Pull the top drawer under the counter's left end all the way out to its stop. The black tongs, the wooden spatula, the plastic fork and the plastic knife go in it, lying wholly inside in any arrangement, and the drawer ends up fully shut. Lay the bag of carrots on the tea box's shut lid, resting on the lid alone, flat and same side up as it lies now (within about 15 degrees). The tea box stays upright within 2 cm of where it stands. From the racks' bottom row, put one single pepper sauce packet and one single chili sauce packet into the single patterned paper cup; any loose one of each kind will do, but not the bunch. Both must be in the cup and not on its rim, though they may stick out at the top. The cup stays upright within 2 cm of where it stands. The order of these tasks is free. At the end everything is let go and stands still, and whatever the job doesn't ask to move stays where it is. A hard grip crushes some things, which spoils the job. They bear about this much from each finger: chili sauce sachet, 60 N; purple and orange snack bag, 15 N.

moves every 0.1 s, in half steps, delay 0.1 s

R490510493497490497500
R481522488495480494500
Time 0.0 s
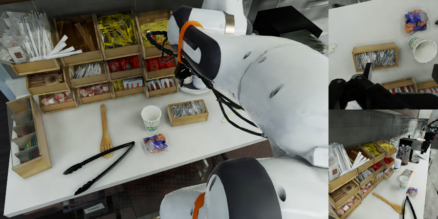C553 R530647386489599500401489491089e542563267

R464542476492460488500
R453558464488446484500
R445574456487432480500
R440580450485424475500
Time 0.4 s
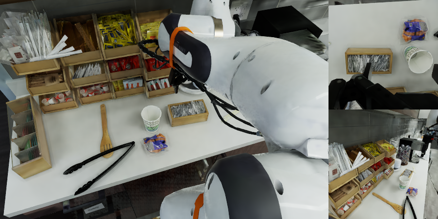C553 R524652383494600495404493474089e542563269

R438584448485420475500
R438586451485418475500
R438586454485416475500
R439586458487416477500
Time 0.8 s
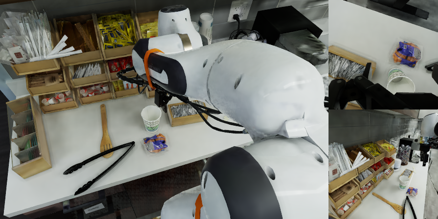C553 R514664375509599486420499440089e541562274

R436588461485416475500
R436588464487416474500
R434588474488420467500
R433586481489422461500
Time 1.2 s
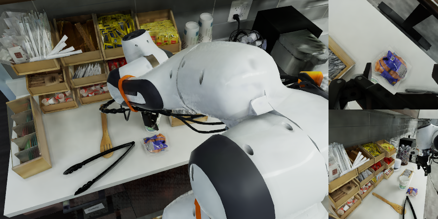C553 R504677368527595486451501413089e537561282

R431586493490426454500
R428584502492428450500
R423582514492432447500
R420580517493436446500
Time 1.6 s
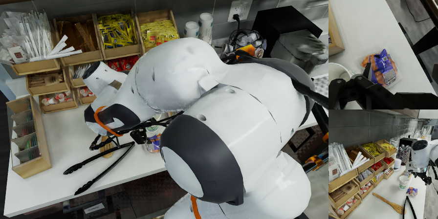C553 R494689364551586497488504401089e526561294

R440590523496448449500
R458600528499458452500
R486602535501472463500
R507600537502484470500
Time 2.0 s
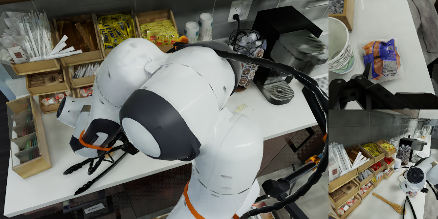C553 R486702365568572512517501402089e511567310

R510568534504492480500
R506534527505498487500
R499506523506500495500
R495490518507500496500
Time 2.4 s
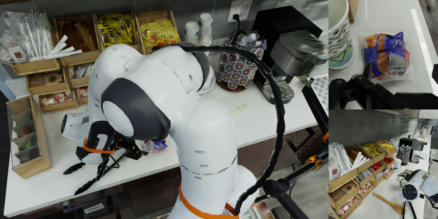C553 R488714367574566515522497403089e502575321

R497484517507498496500
R499484514507498496500
R500488508
R501494504
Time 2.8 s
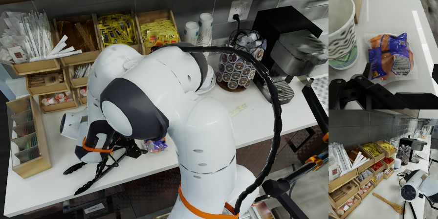C553 R487714369575565516522499403089e502575321

R501496501
hold
hold
hold
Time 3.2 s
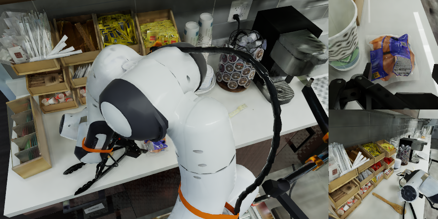C553 R488713369575564518523500403089e501575321

R505506509
R511514517
R518526519
R523538516
R527548511
R527556505
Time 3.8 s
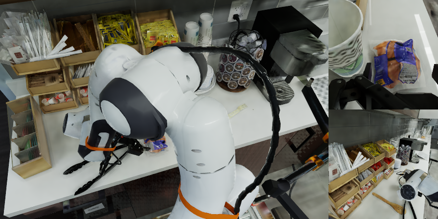C553 R490714372576562519523501403089e501576322

R524554502497500506500
R524552499497500506500
R523548498496500507500
R520544498497500506500
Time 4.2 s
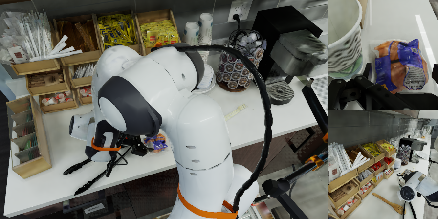C553 R494719374576562519523501403089e500578325

R516536496497500506500
R509528495497500506500
R504524493497500506500
R503520492497500506500
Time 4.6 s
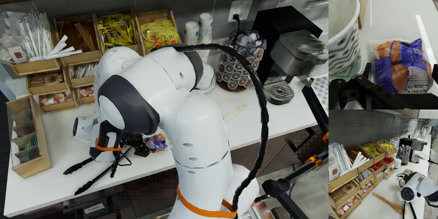C553 R496721374576562519524501403089e500579326

R503520492497502506500
R503520492496502507500
R504516493497502506500
R503512494
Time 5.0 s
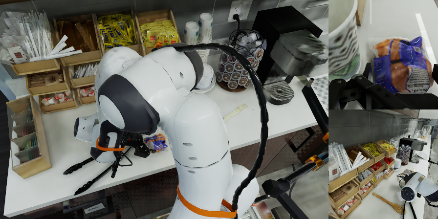C553 R496723374575563518523501403089e500579326

R500506497
R497502497
R496498498
hold
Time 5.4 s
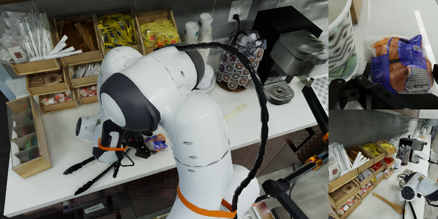C553 R496724373575564517523500403089e500579327

hold
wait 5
R506498492498500504500
R512500481497500511500
R517502474495500524500
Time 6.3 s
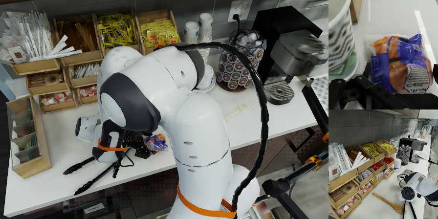C553 R496725373574565517523500403089e501579327

R520500468493500534500
R521494470491498541500
R522488471490498545500
R522486474488496549500
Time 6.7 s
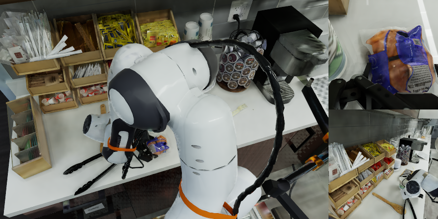C553 R497727369563576514521500402089e507575325

R521486475488496549500
R518486478488496549500
R516488479488498549500
R512488481487498550500
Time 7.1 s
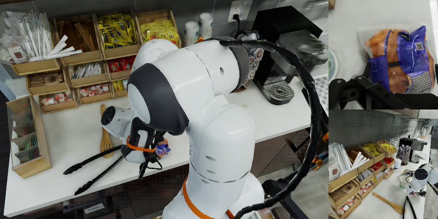C553 R499728367543590510522501403089e516569319

R509490483487498550500
R508490488490498548500
R507490490490498545500
R506490492491498541500
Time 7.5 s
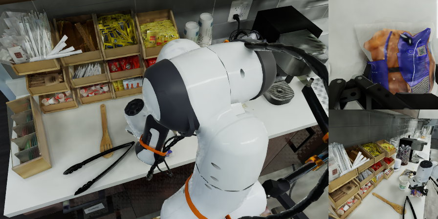C553 R500728365520598504522499403089e523566316

R506490495494498538500
R506488497499498525500
R506488500502496514500
R504488502503496506500
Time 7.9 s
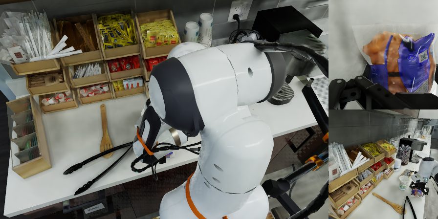C553 R501729363502600499521498402089e525566315

R503488503
R501488504
R503490503
R503490503
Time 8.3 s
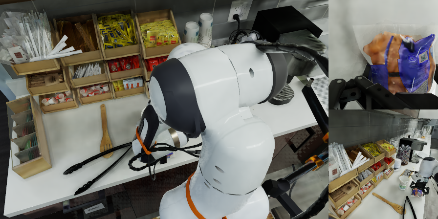C553 R501728363501600499523499403089e525565314

R503492503
R501496501
hold
hold
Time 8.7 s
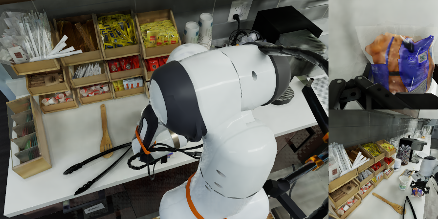C553 R501727364500600500523500403089e526565313

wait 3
R500504503500496500500
R501504504500492500500
R503506506500490500500
R503510506500492500500
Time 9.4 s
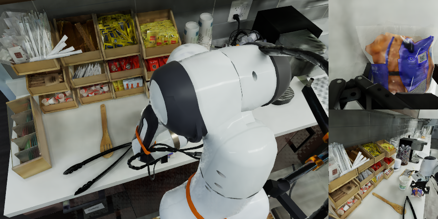C553 R501727363500600500524500403089e526565312

R501510504
R501510504
R503510503
R503510503
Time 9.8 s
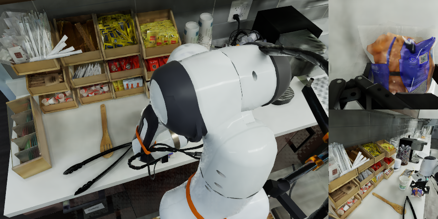C553 R501727364500600501526501404089e526565313

R503510503
R503510503
R503508503
R501506504
R498504504
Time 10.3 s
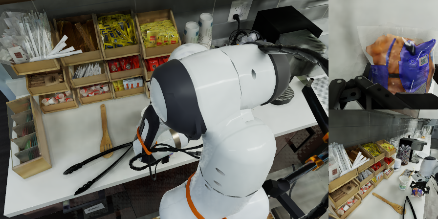C553 R502728364500600500528500404089e526565314

R497502506
R497500506
R496498504
R496498501
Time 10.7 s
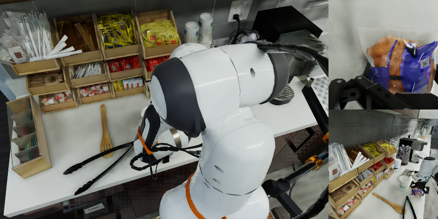C553 R502728364500600500528500404089e526565315

hold
hold
hold
hold
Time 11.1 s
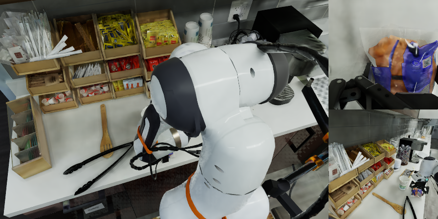C553 R502728364500600501527501404089e526566315

hold
hold
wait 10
R501498501500500500491
R501498501500500500491
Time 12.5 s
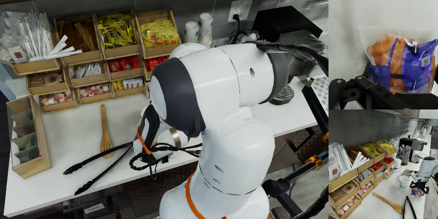C553 R501728364500600500528500404088e526566315

R501498501500500500494
hold
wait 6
R501484499
R501468499
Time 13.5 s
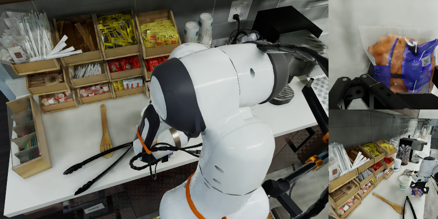C553 R501728364500600500527500404080e526565314

R501444501
R505426506
R508416506
R508412506
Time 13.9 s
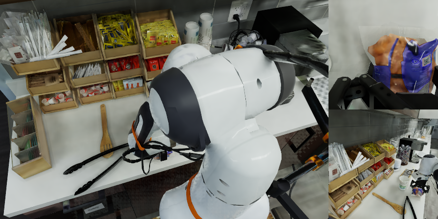C553 R500723364500600498526498404080e526563307

R507436502
R504458499
R503480494
R503494492
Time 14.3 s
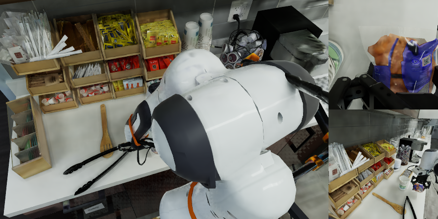C553 R501714365501600499527499404080e527561295

R502498493
R502500496
hold
hold
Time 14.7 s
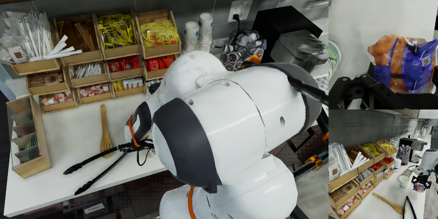C553 R501713364501600499527499404080e527561294

R500496503
R501498504
R501500504
hold
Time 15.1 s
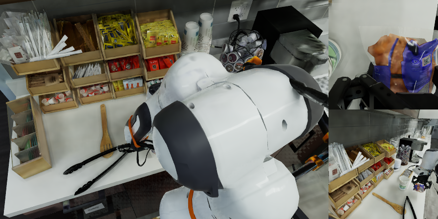C553 R501713364500600500528500404080e527561293

hold
hold
hold
hold
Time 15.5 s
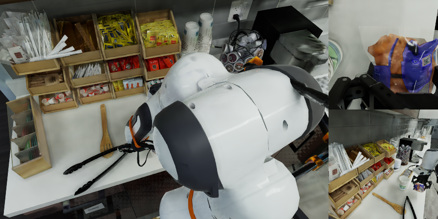C553 R502713364500600500528500404080e527561293

R475486496500508500500
R449470493500516500500
R408444487500532500500
R376422481499542499500
R349412479499552499500
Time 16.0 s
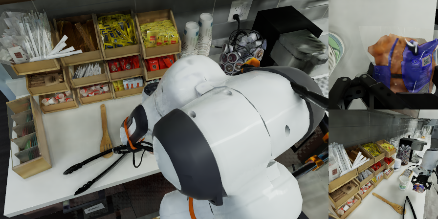C553 R497711364499600501522501403080e527561291

R335412479499558499500
R328430483496564498500
R324446487496566498500
R321464492493568498500
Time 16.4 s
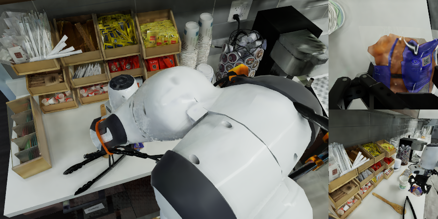C553 R471698360499600503493503400080e525561283

R316478496492568497500
R313488502492568497500
R311494509490570498500
R310496513490570498500
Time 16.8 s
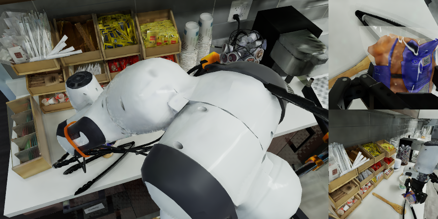C553 R445692358499600504462504408080e520562290

R308496514489570500500
R304496513490570498500
R303496511490570498500
R311502515492564497500
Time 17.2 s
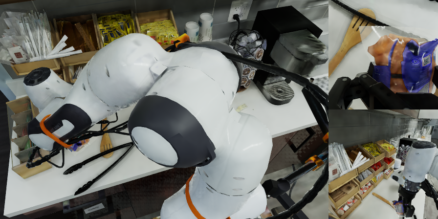C553 R418690357498600503434501425080e513566308

R318508519493560496500
R329516525495554494500
R338522528496548493500
R345528530496542493500
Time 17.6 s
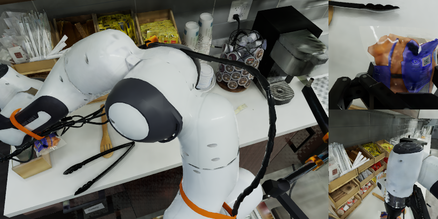C553 R393688355497600501417498444080e500576320

R350530533499540493500
R366532535499536493500
R377530535500532494500
R418526535502524493500
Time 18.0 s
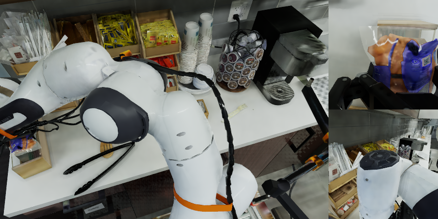C553 R372690355497600499410497457080e486588325

R453522538502518493500
R483518538502514493500
R499514537502512493500
R506512536503512492500
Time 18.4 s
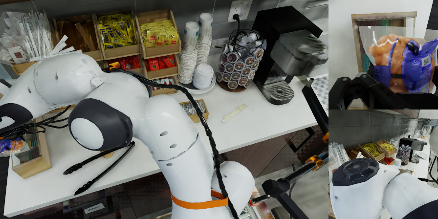C553 R363692355497600498408497462080e479597326

R507512531503510492500
R505510526503508494500
R501508516503506497500
R500506506
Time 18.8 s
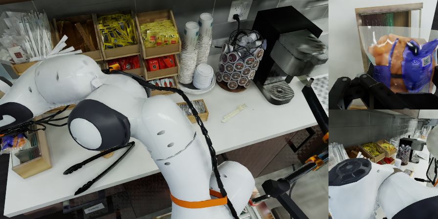C553 R364693359500600499406500465080e477599327

hold
hold
R501496499
R503496500
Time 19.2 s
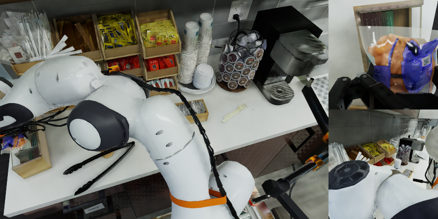C553 R364693359500600500406500467080e477600327

R503496500
R503498500
R503498500
R503498500
R503498500
R503498500
R498512518
R493526534
R489542538
R485556533
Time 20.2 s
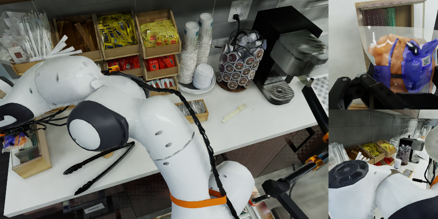C553 R364694362501600501405501468080e476601328

R482562519
R481558509497496503500
R479542503498494504500
R479524503497494506500
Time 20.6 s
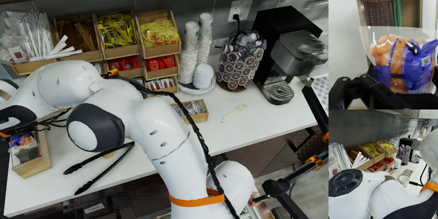C553 R365701365503600500405503468080e475605329

R479512503500496506508
R480508505500496506508
R481508504500496506506
R484510504498496504500
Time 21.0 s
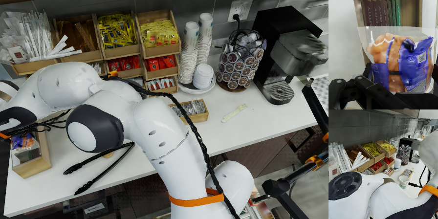C553 R364702365502600500405502467089e474606329

R487512504
R490512501
R493508501
R496504498
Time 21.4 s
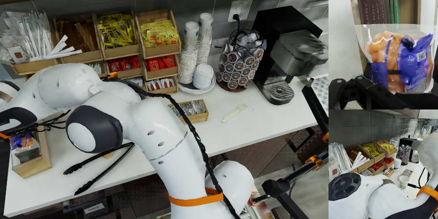C553 R363703365501600500406501466088e474607329

hold
R500496497
R501496499
R501496499
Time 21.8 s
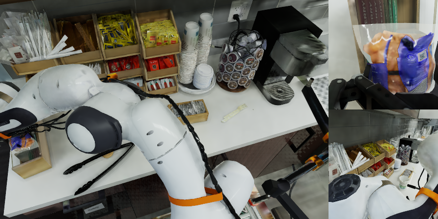C553 R362704365500600500406500466088e473608329

R504498499
R504498499
R504498499
R504498499
R504498499
R504498499
R504498499
R504498499
R504498499
R504498499
R504498499
R504470496
R506440492
R525412480
R544394465
R589416434
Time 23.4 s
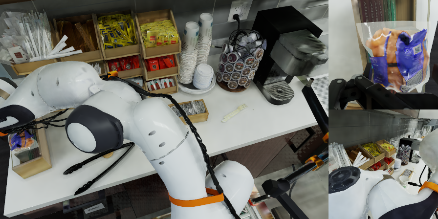C553 R362697365500600501406500466088e475604328

R632446410
R660488390504502499460
R673516377513504502460
R678548359518506502460
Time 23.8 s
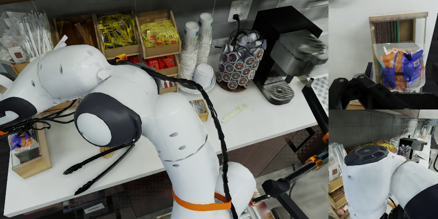C553 R370687357499600500406499465085e484590325

R687580340521506499460
R691602330523504498460
R684602337525504501460
R661584353531504507460
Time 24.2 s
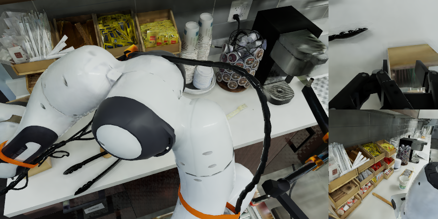C553 R391694335497600509405500467041e497573312

R636564368534504513464
R607566389538502517475
R584578405539502518484
R555596430538500520494
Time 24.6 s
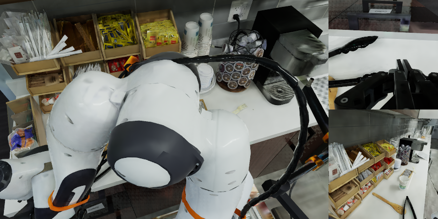C553 R412708316495596526405503469003e502568301

R529610446535500520500
R506612459530500518500
R491614470528500515500
R480582475518500511500
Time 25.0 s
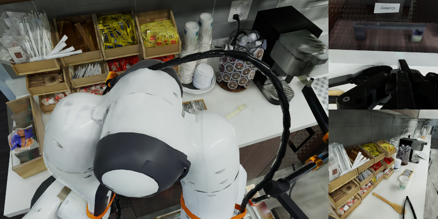C553 R420722310488588545405502470000e496571300

R470552482508498509500
R465526486504498507500
R468510492501498507500
R472504491501498507500
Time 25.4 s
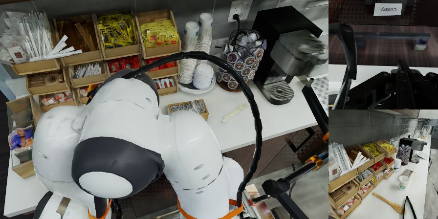C553 R421730309487586550404502471000e488576301

R476504486500496506500
R482506487
R489508488
R495506494
